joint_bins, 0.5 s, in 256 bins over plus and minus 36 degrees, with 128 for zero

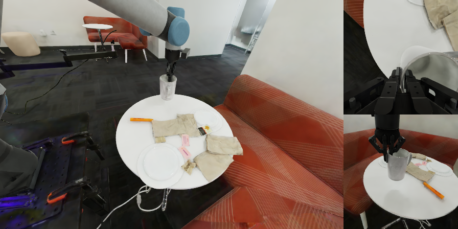R joints -171 -57 81 -113 -90 51, 658 241 169, -1 0 -100, -67 -75 1, 7. Camera 375 -339 484, 35 65 -68, 91 -41 8

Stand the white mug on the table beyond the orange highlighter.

123 118 146 120 128 123 0
